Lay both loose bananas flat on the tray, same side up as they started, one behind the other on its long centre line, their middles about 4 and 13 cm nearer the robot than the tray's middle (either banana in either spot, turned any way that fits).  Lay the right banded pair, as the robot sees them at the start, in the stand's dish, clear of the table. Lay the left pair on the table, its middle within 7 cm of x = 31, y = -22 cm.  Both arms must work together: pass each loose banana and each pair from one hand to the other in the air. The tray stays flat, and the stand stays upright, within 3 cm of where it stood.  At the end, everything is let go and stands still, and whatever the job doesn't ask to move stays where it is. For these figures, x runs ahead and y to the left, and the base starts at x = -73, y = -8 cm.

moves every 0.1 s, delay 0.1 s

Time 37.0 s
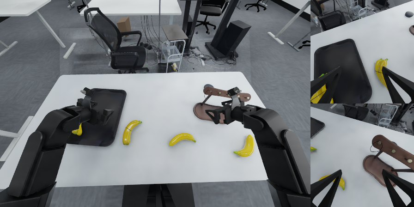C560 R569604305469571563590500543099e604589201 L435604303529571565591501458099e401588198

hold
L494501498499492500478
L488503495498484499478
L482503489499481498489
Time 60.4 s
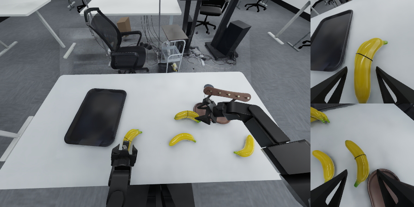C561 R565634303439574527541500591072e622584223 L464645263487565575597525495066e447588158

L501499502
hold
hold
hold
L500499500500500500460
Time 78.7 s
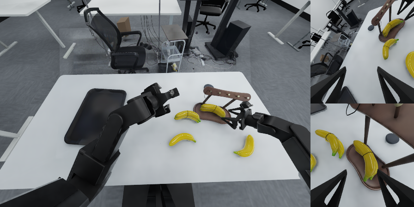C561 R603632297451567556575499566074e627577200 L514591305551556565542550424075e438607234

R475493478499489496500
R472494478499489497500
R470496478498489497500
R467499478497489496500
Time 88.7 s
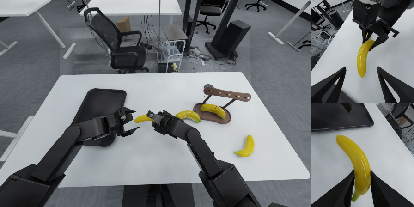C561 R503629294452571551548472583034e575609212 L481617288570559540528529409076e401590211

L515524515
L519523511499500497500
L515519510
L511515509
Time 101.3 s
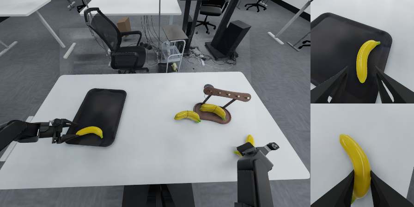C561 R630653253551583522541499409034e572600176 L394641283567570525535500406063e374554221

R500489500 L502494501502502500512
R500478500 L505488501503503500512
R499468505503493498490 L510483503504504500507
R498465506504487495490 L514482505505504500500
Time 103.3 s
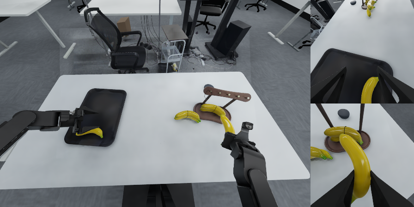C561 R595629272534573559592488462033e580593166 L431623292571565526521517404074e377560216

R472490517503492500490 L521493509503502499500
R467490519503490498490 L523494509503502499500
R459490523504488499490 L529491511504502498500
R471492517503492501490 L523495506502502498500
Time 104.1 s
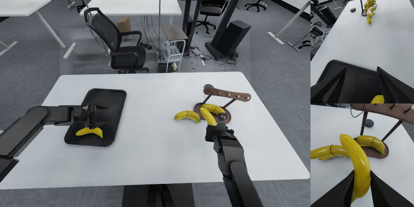C561 R575625284523569569597482486033e580598175 L446620297573563527517522404074e381568219

R470496515502492501490 L523495507502502498500
R467498516501490499490 L524495508502502499500
R460497521502489499490 L531493510504503498500
R471497515502493501490 L523494507503502498500
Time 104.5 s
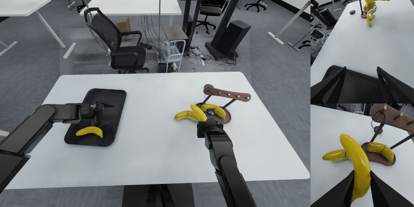C561 R564624290516567572598479498033e579601180 L454618299574562528516524404074e384572222

R470499513501492501490 L522495507502502499500
R466499515501489499490 L523496509502502500500
R459498520502488499490 L532493511504503498500
R472498515501492500490e490508517 L524494507503502497500
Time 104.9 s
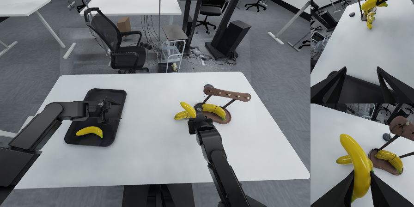C561 R553624295507566575597477511033e578604187 L461617301574561528514527405074e387576225

R471500513501491500490 L522495506503502498500
R467499515501490499490 L524497508503502500500
R461498520502487498490 L532494510503503499500
R472497515502492500490 L524495508503503498500
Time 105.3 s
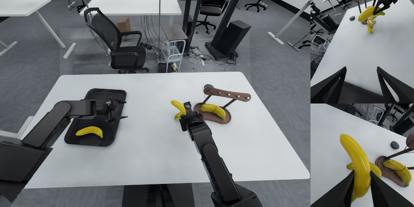C561 R542624301499566575593474524033e577606194 L470616303575560528512529405074e391580228

R473500512501491499490 L522495508503502499500
R467502514501487498490 L525498509503502501500
R465499517502487498490 L532494510504503498500
R469500517502487497490 L532494510505504498500
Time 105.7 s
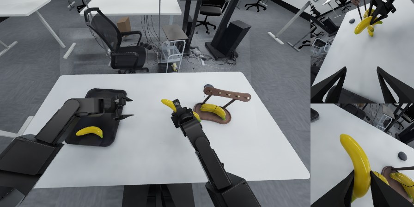C561 R532625306490565576588471537033e577608203 L478615305577558528510532406074e396584233

R468503514501485497490 L528497510504503499500
R475503512501488498490 L525497509503503499500
R482503510502488498490 L522499509503503499500
R483504507501487497490 L518501509503502500500
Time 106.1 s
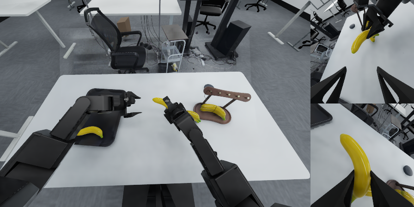C561 R522626311477564573578466553033e578608213 L487614308578556528507537407074e402588237

R486504507501489497490 L517502508502502500500
R488501507501492499490 L514502507
R491503502500493499490 L510503508502501500500
R493503501501492499490 L509504508503501500500
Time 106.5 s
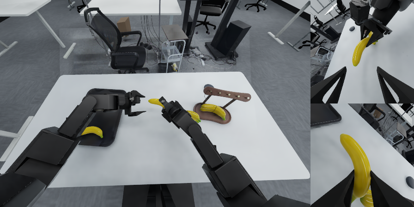C561 R519627313472564572571464560033e581608218 L491614309579555528505540408074e404589240

R494502502501492498490 L509505506502502500500
R495502503500492498490 L510505507
R493501503501492499490 L509505508502501500500
R495501502501494499490 L508504507
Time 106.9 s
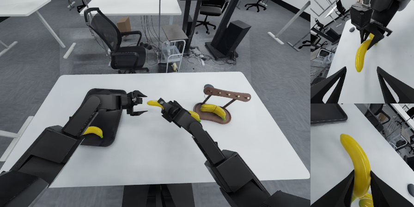C561 R517628314466564569563461567033e584607221 L494615310580553528503543410074e406590241

R496501500500497499490 L505503504
R496499500 L503502505
R495498500 L503502505
R496498501 L503502504
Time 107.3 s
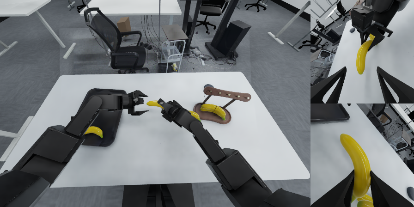C561 R517629314466565568562461568033e585606222 L494616311580553528503543410074e406590242

R496498501 L502501503
R497498500 L501502501
R498499500 L500501501
hold
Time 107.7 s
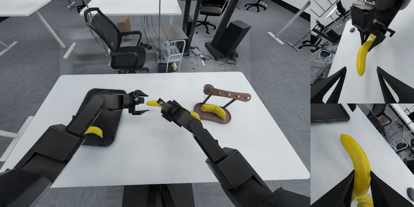C561 R516629314465564568561461569033e585606223 L495616311580553528503543410074e408590244

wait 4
L508508506500502500500
L515517511500503501500
L518521514
L516522512498501500500
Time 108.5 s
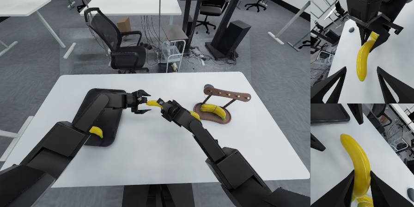C561 R516629314465564568561461569033e585606223 L501621315581553526500544410074e411591248

L510521509
L507518508
L503510504499500501493
L501505501499501501493
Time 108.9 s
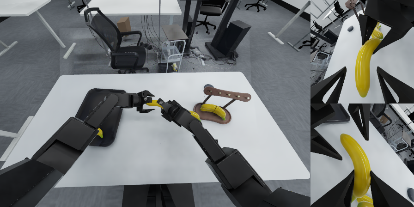C561 R516629314465564568561461569033e585606223 L504627318580554525499542409072e415592251

hold
hold
hold
hold
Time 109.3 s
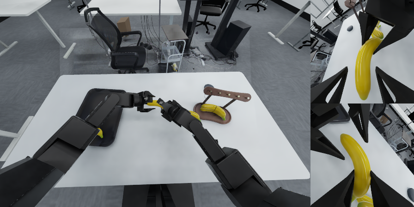C561 R516629314465564568561461569033e585606223 L504627318581554524499542409067e415592252

L499501499500500500492
L499501499500500500492
hold
hold
hold
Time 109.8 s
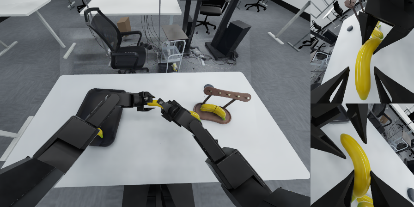C561 R516629314465564568561461569033e585606223 L504627318581554524499542409059e415592252

hold
L500500500500500500460
L500500500500500500460
L500500499500500500460
L499499501500499500471
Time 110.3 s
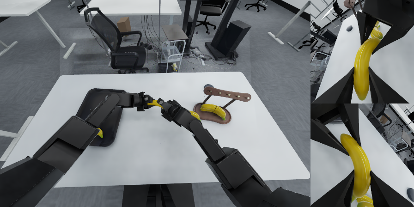C561 R516629314465564568561461569033e585606223 L504627318581554523498542409030e415592252

L500499501500499500471
L500498501501499500471
R500501499500500500540
R500501499500500500540
R500501499500500500538
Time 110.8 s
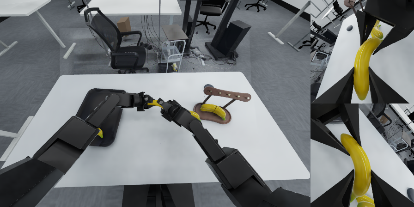C561 R516629314465564568561461569058e585606223 L504627318580555525499542409030e415592252

R500501499500500500517
hold
hold
hold
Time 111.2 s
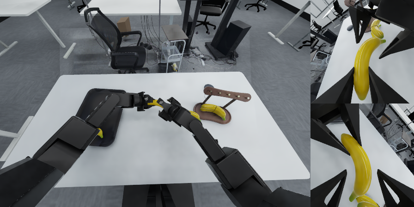C561 R516629314465564568561461569074e585606223 L504627318580555525499542409030e415592252

hold
R503490491
R506479483
R507469477
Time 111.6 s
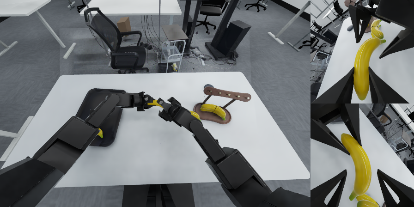C561 R517625312465565568561461569074e586606222 L504627318580554525499543410030e415592252

R510468476
R509475484
R507485495 L490501499496497500490
R506496500 L479501498493494500490
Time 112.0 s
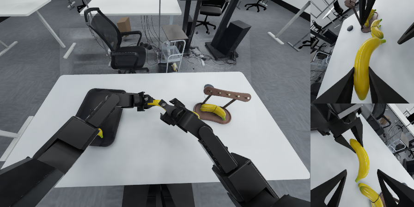C561 R518616305464564568560460569074e588605218 L502627318580555524501539408030e413591250

R506500500 L467502498494494500490
R506500500 L459502497495494501490
R506500500 L464502499496495501490
R506500500 L467501498497497501490
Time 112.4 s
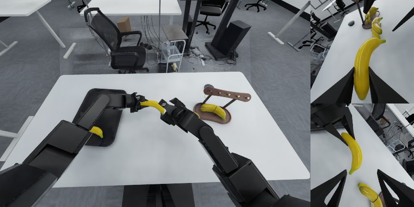C561 R518616305464564568561460569074e589605218 L490627317578557526507533406030e409590245

R504501500 L466501496497497500490
L458503497497496501490
L470503497497497501490
L473503499497497501490
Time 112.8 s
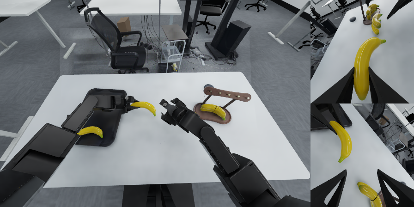C561 R519617305465564568561460569074e589605217 L478627315577558527511530405030e401586241

L469503498497497500490
L457506496496496501490
L464507498496496502490
L467507499496496502490
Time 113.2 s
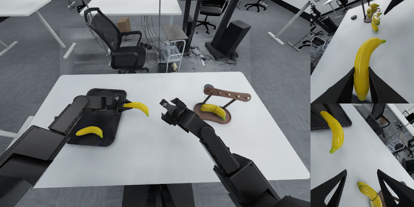C561 R519617305465564568561460569074e589605217 L466627314577558527513526404030e395581238

L467505498496496500490
L456508497496495502490
L463508499496496502490
L467508498496497502490
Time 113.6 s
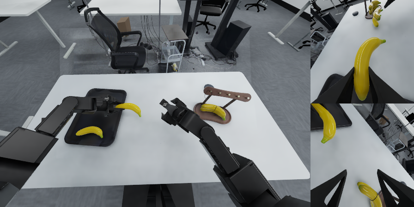C561 R519617305465564568561460569074e589605217 L455627312576559527516523404030e391577235

L465507498496496501490
L455508498496495502490
L462508498497496503490
L465509498496496502490
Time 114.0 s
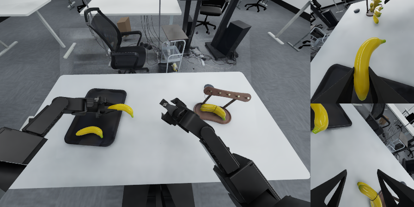C561 R519617305465564568561460569074e589605217 L444628311575560528519520404030e386572234

L464508496496496501490
L454510497496495503490
L463508497496496503490
L466510497496496502490
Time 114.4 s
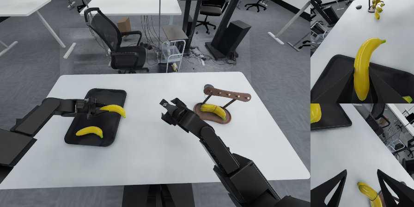C561 R519617305465564568561460569074e589605217 L432629310574562528523517404030e383568233

L465509497496496500490
L456512495494495502490
L463507499496496503490
L466506501497496503490
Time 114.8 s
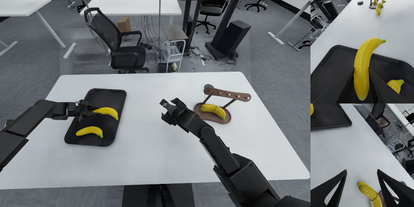C561 R519617305465564568561460569074e589605217 L420632308574562528526512404030e380564233

L465509500496496501490
L456513497495494502490
L464509500496495503490
L468512499495494503490
